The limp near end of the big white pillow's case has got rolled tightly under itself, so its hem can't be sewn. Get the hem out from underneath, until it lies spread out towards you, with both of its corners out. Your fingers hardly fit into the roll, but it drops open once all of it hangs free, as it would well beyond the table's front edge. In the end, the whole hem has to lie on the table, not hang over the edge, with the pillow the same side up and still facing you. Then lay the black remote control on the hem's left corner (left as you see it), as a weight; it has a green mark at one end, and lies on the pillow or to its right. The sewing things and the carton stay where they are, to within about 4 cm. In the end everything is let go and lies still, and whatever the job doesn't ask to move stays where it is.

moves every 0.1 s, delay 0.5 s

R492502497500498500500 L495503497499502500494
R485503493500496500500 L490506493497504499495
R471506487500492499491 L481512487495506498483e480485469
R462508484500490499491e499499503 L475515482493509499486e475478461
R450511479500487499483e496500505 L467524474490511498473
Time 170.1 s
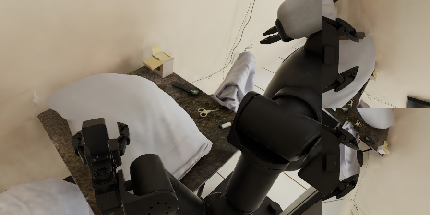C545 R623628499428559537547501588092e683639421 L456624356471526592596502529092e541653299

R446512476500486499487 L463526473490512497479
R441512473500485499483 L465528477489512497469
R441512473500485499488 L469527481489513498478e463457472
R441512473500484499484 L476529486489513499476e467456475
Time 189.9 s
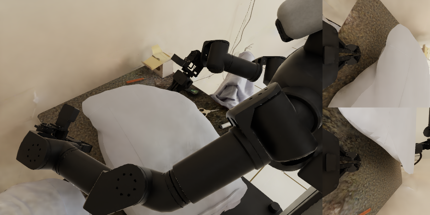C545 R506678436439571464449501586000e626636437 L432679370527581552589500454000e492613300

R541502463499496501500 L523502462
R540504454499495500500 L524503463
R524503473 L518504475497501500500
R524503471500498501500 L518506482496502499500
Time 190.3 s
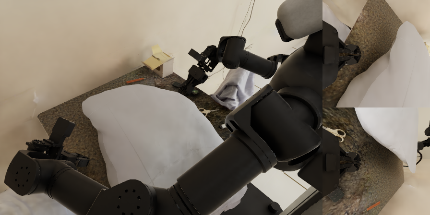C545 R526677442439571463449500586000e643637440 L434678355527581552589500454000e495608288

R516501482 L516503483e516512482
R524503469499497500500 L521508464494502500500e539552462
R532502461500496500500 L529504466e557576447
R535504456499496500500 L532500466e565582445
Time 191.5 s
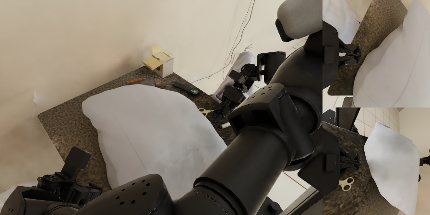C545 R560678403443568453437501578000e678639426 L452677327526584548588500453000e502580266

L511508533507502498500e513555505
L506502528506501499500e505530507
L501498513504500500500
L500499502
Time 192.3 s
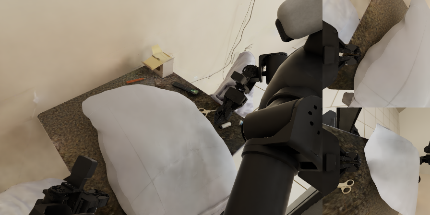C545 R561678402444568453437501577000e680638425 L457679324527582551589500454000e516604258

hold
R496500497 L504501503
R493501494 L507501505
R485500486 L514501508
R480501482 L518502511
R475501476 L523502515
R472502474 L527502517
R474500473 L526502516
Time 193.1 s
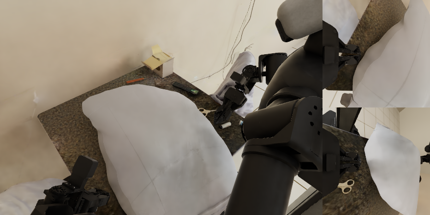C545 R561679402444568453437501578000e678639425 L458679325526581552589500454000e517605257

R478499476 L523502514e506495495
R484499482 L517502510e503494496
R488498486 L515501507
R491495489 L514500506
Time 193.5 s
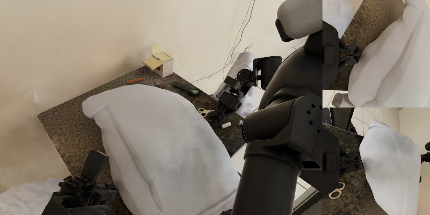C545 R552680395443569454438501578000e670644424 L465680330526582552589500455000e521605255

R495495492 L510499505
R496495494 L508499504
R496495494 L508498504
R497495494 L507498504
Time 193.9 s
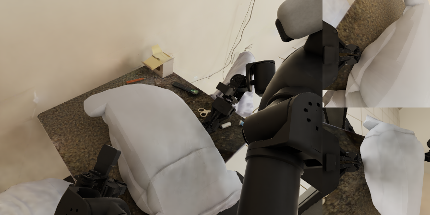C545 R545682388444569454438501578000e661647423 L470681334524582551590501456000e524605254

R497495494 L507498504
R497495494 L507498504
R497495494 L507498504
R497495494 L507498504
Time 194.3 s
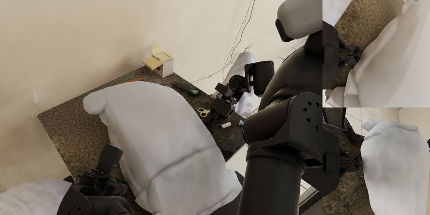C545 R545682388444569454438501578000e659648422 L471681334524582551590501456000e524605253

R497495494 L507498504
R497495494 L507498504
R497495494 L507498504
R497495494 L507498504
R494495497 L505498507
R491495500 L502498509
R486494506500500502500 L497498515
R483494509 L494499518
R479494514 L491498522
R476493517499500502500 L489498524
R475493518 L488498525
R476493517 L488498525
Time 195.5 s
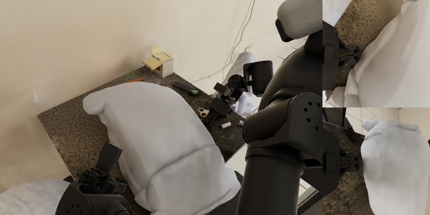C545 R543682389444570455438501578000e658648423 L470681336525582551590501456000e522604254

R476493517499499502500 L488498525e470478521
R475493517500500502500 L488498524e469473524
R475492516 L488500522
R475492516499499502500 L488500522
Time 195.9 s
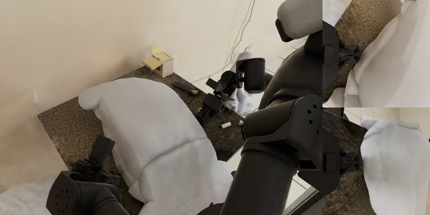C545 R536682397443570456440501580000e652647426 L463681343525582551590501456000e513602260

R475492516499500503500 L488499522
R475492515 L488500521
R475492515 L489503520498503499500
R474492516499499502500 L489503521e485496535
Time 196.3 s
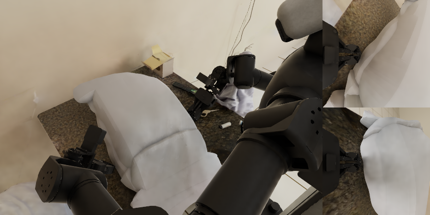C545 R528682407443570457441501581000e646646429 L456681352524582552590501456000e502593269

R475492517 L488501524e489503531
R476492516499500501500 L487499526
R478492514 L490499524
R480492510 L491499520
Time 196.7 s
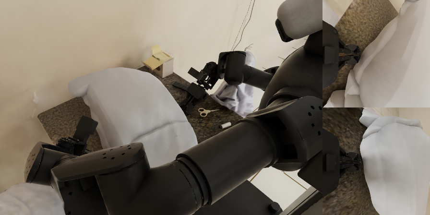C545 R520682416441570458442500582000e639644431 L448680361525582552590501456000e491581284

R485493505500499502500 L496499516
R488493501 L499499513
R492494498 L503499509
R494493495 L505498507
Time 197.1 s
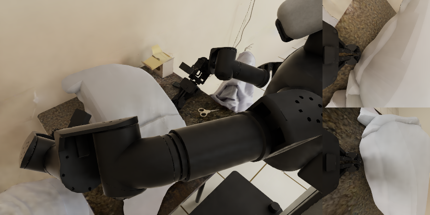C545 R512682425441570459444501583000e631641434 L441681368525582551590500456000e486581296

R495493494 L505498506
R495493494 L505498506
R496494494 L506498506
R496494493 L506498507
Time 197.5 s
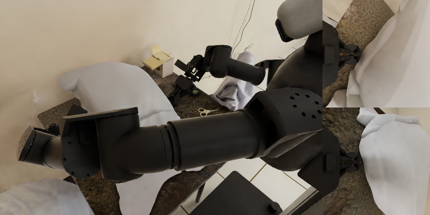C545 R508682429441570460444500583000e627639435 L437681372525582551590500456000e484582303

R496495494 L505499506
R496495494 L505498506
R496495494 L505498506
R496494494 L505498506
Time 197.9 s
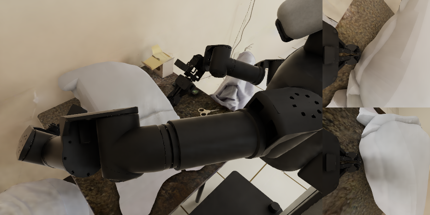C545 R508681430440570460444500583000e627639435 L437681372525582551589500455000e484582303

R496494493 L505498506
R496494493 L505498506
R496495493 L505498506
R498495495 L504500504
R500496496 L502501503
R505498500 L497504499
R509501504 L493506496
R520498514 L481504484
R529494521 L471500474
R532492526500504501514 L472492470499500501514
R531494525500508500507 L481486469498501502507
R529497521499516500512 L501468472498502502513
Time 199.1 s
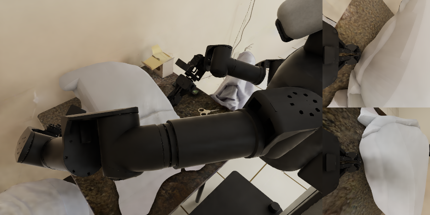C545 R509681430440569459443499582000e629639436 L436681372526581552589500454000e484585305

R527496520499523501508 L517453473497504502509
R527497516499524501517 L528442481500505501518
R526496516500525502514 L529443486501506502514e526495431
R525496516500525502520 L534451492502506502520e528520439
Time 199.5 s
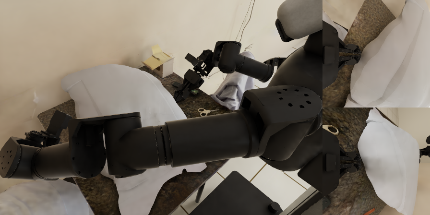C545 R520679438438568461446499584004e639640437 L428678363528581551588500452004e485590307

R526497515499525501514 L534451503504505503514
R525496516499526501520 L540461509502506503516
R525495515499526502514 L545470513501506502511
R525496515499525502520 L551481519500506502513
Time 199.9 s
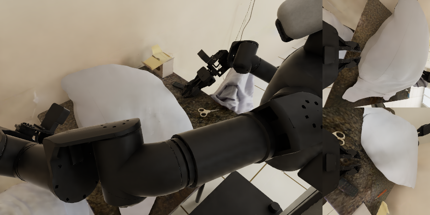C545 R530677447428567483475499597018e650645430 L435662351529585543584498447020e489579289

R526498516499525501514 L554487523499506503509
R522498513499522501517 L557492526499506502513
R518498510499518501511 L557494528499506502509
R513499507499513501510 L557497529498506502513
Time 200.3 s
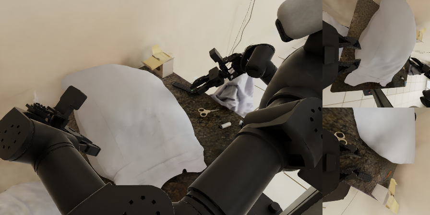C545 R540675455425566511513498599040e653652414 L451646351531586540580500440039e498586271

R510500505499509500506 L557498530498506502509
R506502502500504500500 L556501530498506502510
R502501501 L555504531498506502506
R502503500e505500505 L553506532498505502500
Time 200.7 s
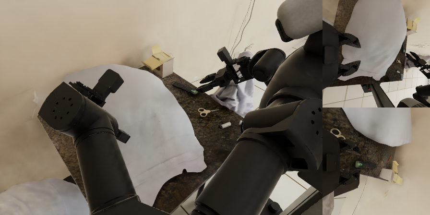C545 R549673461432564535545499589060e649656398 L473642360532587537575501434053e502590268

R502502500e504500507 L551508532497504502500
R503501503 L549510533497504502500
R501501501 L548512535498505502500e480479560
L547514536498504502500e483490566
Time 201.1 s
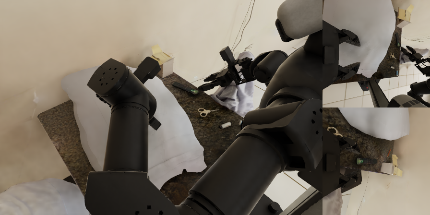C545 R552672463435563542554500584067e646656391 L496641374532589533571501429065e497584273

L551513538499504501500
L543512534498504501500
L535510528498503501500
Re503500507 L523508520e500505539
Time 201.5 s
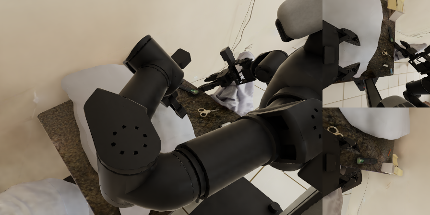C545 R552672463435563542555500584067e648656392 L517644388532590530567501426068e489569290

Re504500508 L516506514e501508526
R502499503 L508503508
L501501503
L498501500
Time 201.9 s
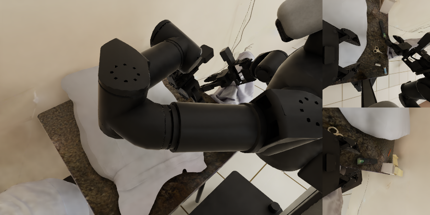C545 R552673463435564542554500584067e648656392 L536649403533591527564500423068e485565315

L499502500
L499502500
hold
hold
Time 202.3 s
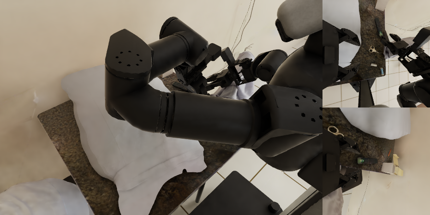C545 R552673463436564542555500584067e649656394 L542650407533591526563500422068e485566325

hold
hold
R498503502499500499500
R495505504
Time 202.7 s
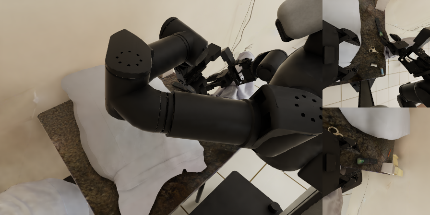C545 R552673463435564542554500584067e649656394 L542650407532591526563500422068e485567326

R489510506498500498500
R486515507497500496500
R481518509497500496500
R478519511497500496500
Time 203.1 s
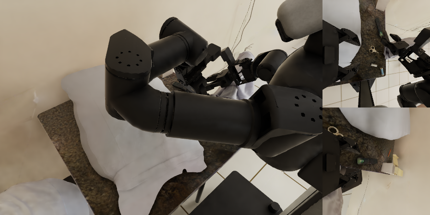C545 R552673463436564542555500584067e649656394 L542651407532591526563500422068e485567326

R480518510497500496500
R483515509498500496500
R488511506499500497500e491497515
R491507504499500498500e497497513
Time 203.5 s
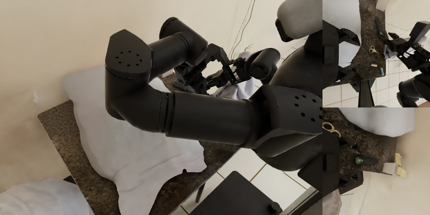C545 R548678466439568540555500584067e643656398 L542651408532591526563500422068e485567326

R497504504
R499502502
hold
hold
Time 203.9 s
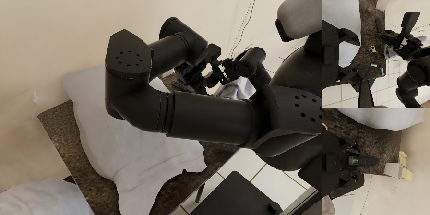C545 R541684470442572538555500583067e636654403 L542651408532591526563500422068e485567326

hold
R500502499
R500502498
R501504498
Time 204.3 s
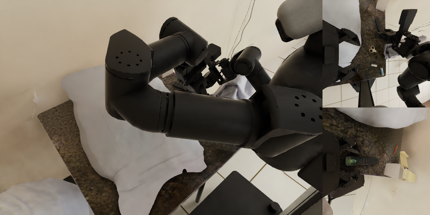C545 R540686471444573538555500583067e635654406 L542651408532591526563500422068e485567326

R501504498
R501503498500500500460
R500502498500500500460e504500503
R500501498500500500460e504500504
R501500501500500500460
R501500501500500500465
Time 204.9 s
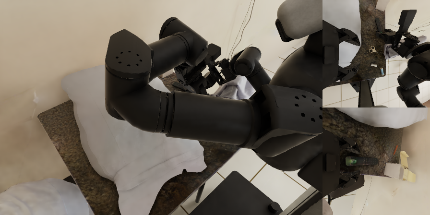C545 R540686471443573538555500583067e635654406 L542651408532591526563500422068e485567326

R500500500500500500465
R500500500500500500465
R500494500500499501490
R500488500501497502490
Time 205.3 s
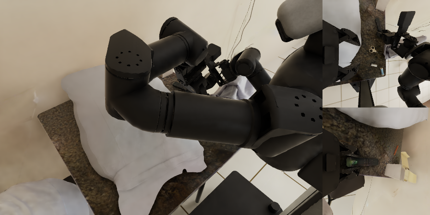C545 R540687470443573538555500583036e637654406 L542651408532591526563500422068e485567326

R499477500503494505490
R499470500503492506490
R505468491503487505490
R510468483503482505490
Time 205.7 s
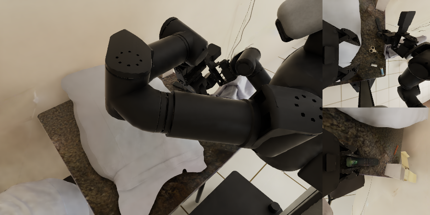C545 R540687470443573537555500583036e637654407 L542651408532591526563500422068e485567326

R517476472502477502490e550483535
R523484464501474499490e554476538
R524488462501473498490
R522490459501473498490
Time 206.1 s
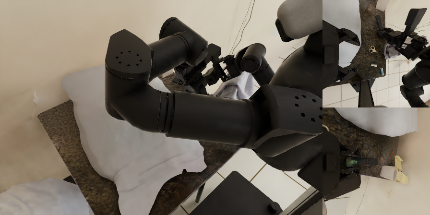C545 R540678469435569533546501589036e643653412 L542651408532591526563500422068e485567326

R518495455502472497490
R515497453502472496490
R511500452501472496490
R507501451501471497490
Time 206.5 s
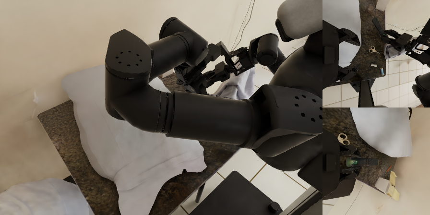C545 R546668456426566509513501599036e661645425 L542651408532591526563500422068e485567326

R505504458502475497490
R504504465502480497490
R503502475501486498490
R502501483501490499490
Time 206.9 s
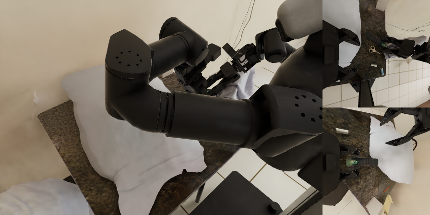C545 R553666437431569480472500596036e673633437 L542651408532591526563500422068e485567326

R501501492500495499490
R500500497
hold
hold
